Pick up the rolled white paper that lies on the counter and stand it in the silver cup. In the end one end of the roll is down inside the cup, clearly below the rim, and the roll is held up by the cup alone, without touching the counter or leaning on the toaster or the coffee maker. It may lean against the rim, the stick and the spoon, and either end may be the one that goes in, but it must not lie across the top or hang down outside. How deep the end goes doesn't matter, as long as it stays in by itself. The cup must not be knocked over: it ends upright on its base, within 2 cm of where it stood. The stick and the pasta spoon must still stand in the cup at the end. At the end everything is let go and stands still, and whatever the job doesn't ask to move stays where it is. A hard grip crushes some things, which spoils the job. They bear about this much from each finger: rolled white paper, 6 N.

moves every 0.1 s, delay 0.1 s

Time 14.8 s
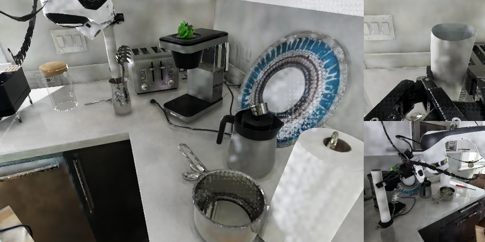C532 R425536494480534592598500521043e378504336

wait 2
R500506498
R500512498
R499519498
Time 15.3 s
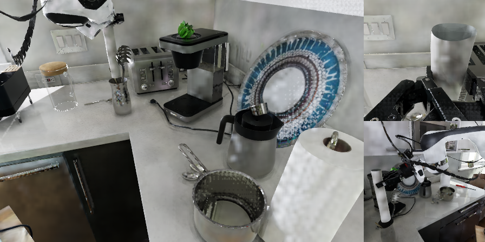C532 R425536494480534592598500521043e378504336

R499524498
R498526498
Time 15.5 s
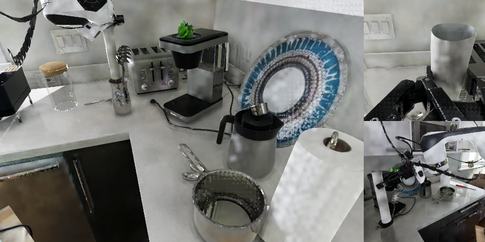C532 R425538494480534592598501521043e378504336

R498525499
R498521499
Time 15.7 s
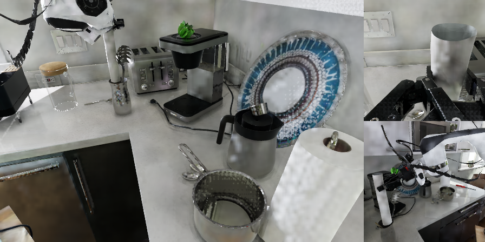C532 R425541494480535592598502521043e378504336

R499518500
R499515501
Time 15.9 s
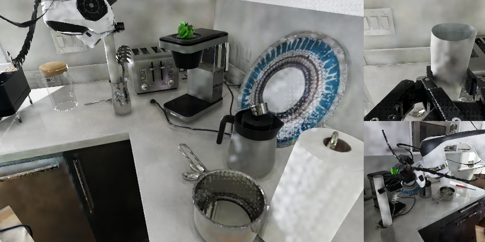C532 R424544493480535592598502521043e378504336

R499515502
R499513502
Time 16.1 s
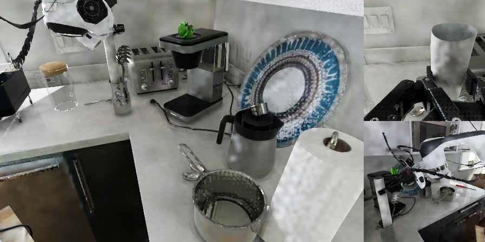C532 R424545493480535592598502521043e378504336

R499513502
R499513502
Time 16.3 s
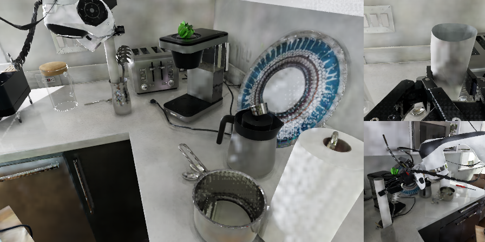C532 R424547493480535592598502521043e379504336

R499511502
R500509502
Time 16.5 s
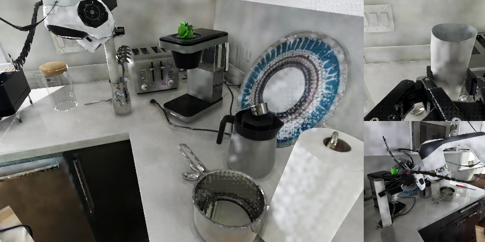C532 R424547493480535592598502521043e379504337

R500507501
R500506501
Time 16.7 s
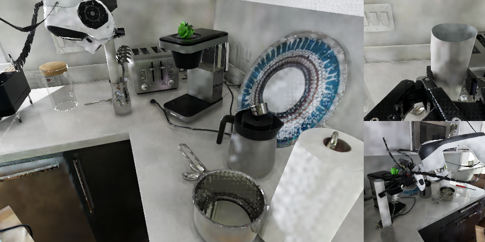C532 R424548494480535592598502521043e379504337

R500506501
R500506501
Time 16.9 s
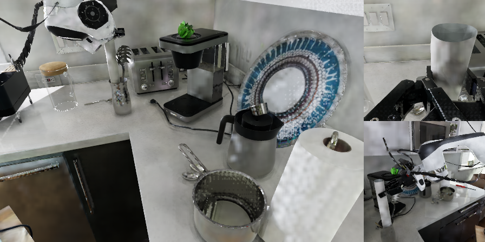C532 R424548494480535592598502521043e379504337

R500505501
R500504501
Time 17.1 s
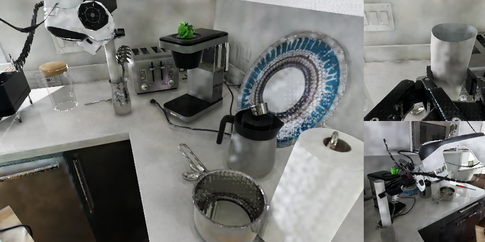C532 R424549494480535592598501521043e379504337

hold
hold
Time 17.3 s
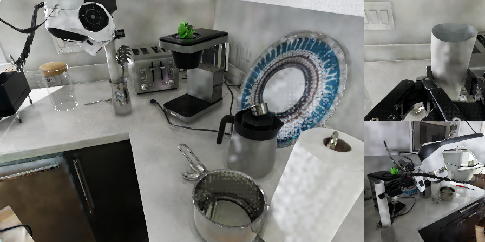C532 R424550494480535592598500521043e379504337

hold
hold
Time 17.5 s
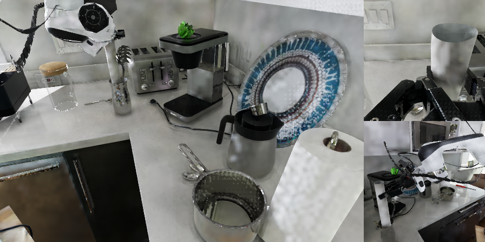C532 R424550494480535592598500521043e379504337

hold
R500499500500500500517
R500499500500500500517
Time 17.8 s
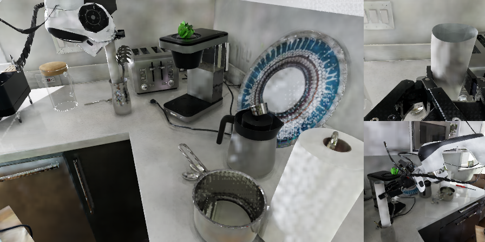C532 R424550494480535592598500521044e379504337

R500499500500500500514
R500499500500500500505
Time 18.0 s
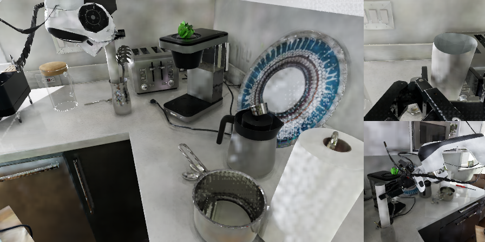C532 R424550494480535592598500521058e379504337

hold
hold
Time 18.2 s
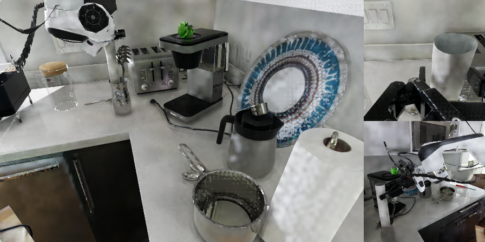C532 R424550494480535592598500521060e379504337

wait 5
R501497495
R502495490
R504491478
R505488467
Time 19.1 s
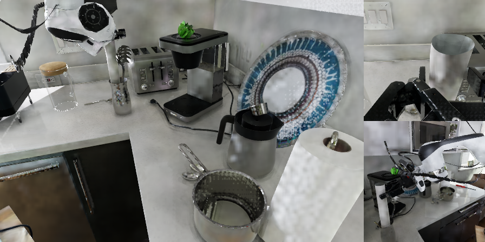C532 R425549493481534592598499521060e379504337

R504486457499499501528
R503486450499498502528
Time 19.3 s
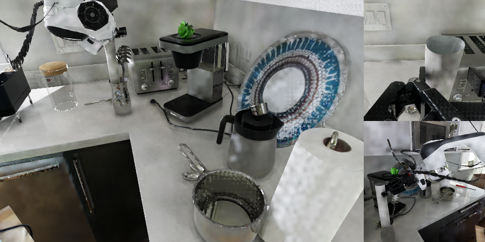C532 R427547490482534592598498520061e378504335

R501487447499498502525
R501489447498498502516
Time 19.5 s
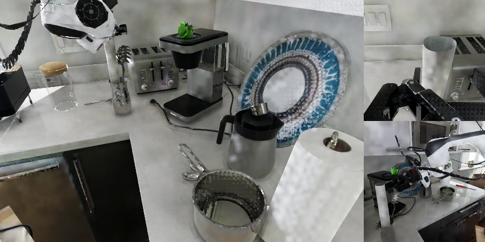C532 R429544485482533593598498520077e375503331

R498493455497498502506
R496497463497498502500
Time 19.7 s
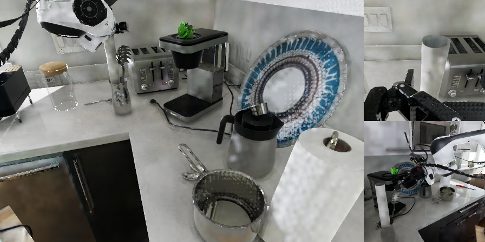C532 R430541479482532593598497520088e372502327

R494502475497498503500
R493506483497498503500
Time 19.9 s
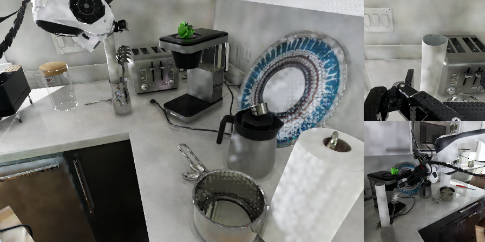C532 R431539474482532593598497520088e370502324

R493507489496498503500
R494507492497498503500
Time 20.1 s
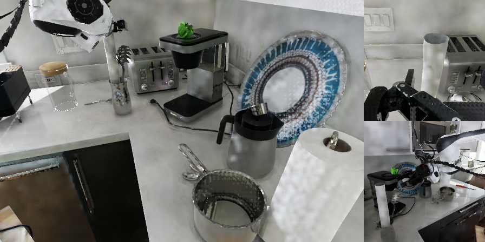C532 R430539473482532593598497520088e369501323

R495506492497498502500
R495506493497498502500
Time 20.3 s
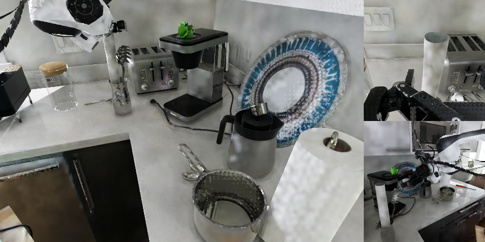C532 R430540473482533593598498520088e369501323

R496504493497499502500
R497502495
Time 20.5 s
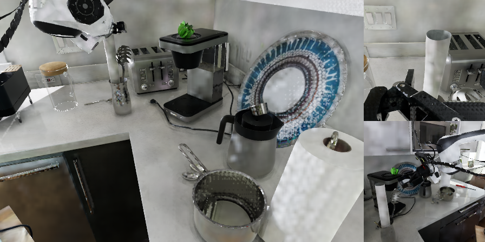C532 R430541472481534592598499521088e368501322

R497501498
R497500500
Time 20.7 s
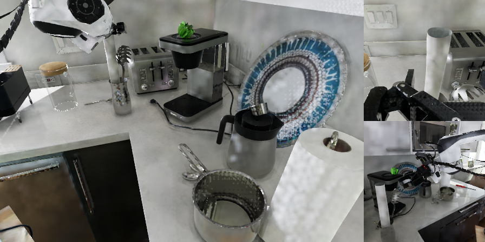C532 R429541471480534592598500521088e368501322

hold
hold
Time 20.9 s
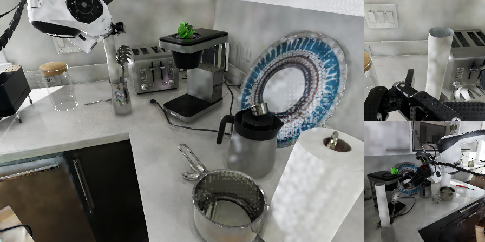C532 R429541471480535592598501521088e367501322

R502500501
R502500501
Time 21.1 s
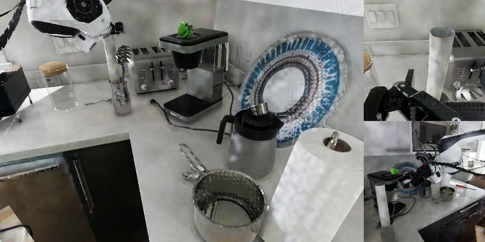C532 R428541471480535592598501521088e367501322

R502500501
hold
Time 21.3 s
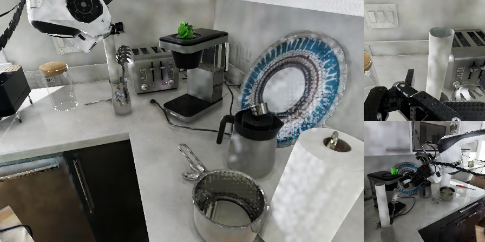C532 R429541471480535592598501521088e367501322

hold
hold
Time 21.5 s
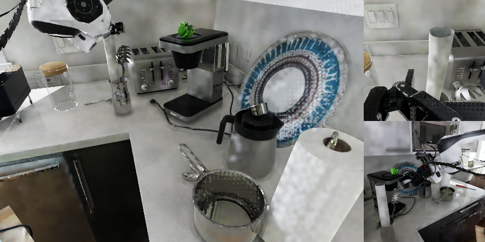C532 R429541471480535592598501521088e367501322

hold
hold
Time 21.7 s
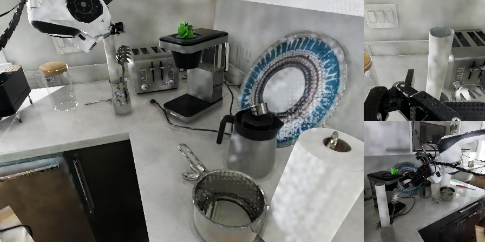C532 R429541471480535592598501521088e367501322

hold
hold
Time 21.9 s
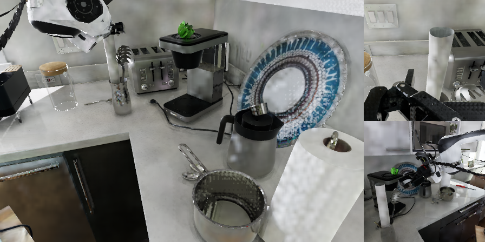C532 R429541471480535592598501521088e367501322

hold
hold
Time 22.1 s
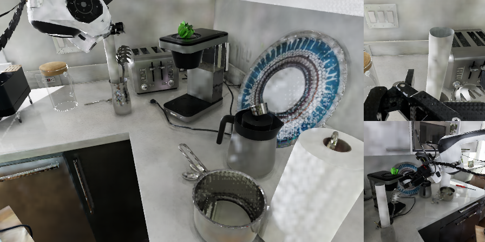C532 R429541471480535592598501521088e367501322

done
